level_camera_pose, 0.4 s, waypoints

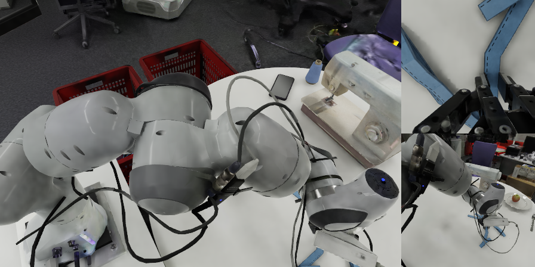R 361 830 278, 0 100 0, -90 0 45, 19. Camera 843, 0 77 64, 100 0 0
R590707319500600500410500545019

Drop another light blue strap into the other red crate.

R590705320500600500411500545000
